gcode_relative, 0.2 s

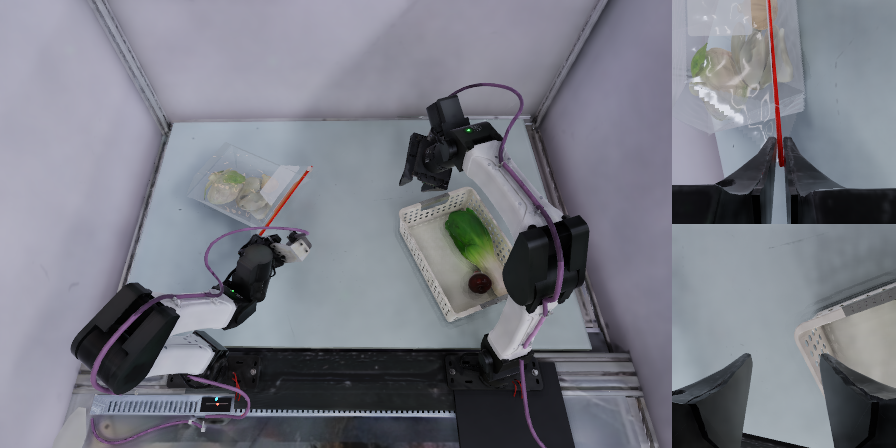R 388 -145 183, 44 24 -86, -11 -94 -32, 50. L 300 226 78, 93 -4 -37, -34 -47 -81, 5. Camera -171 9 958, 50 3 -86, 1 -100 -3

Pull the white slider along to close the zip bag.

T1 G91 G1 X-26.0 Y-38.1 Z-6.9 A-6.9 B1.1 C5.4 S54.3
T2 G91 G1 X-0.1 Y2.6 Z-4.9 A0.7 B0.5 C0.5 S0.0
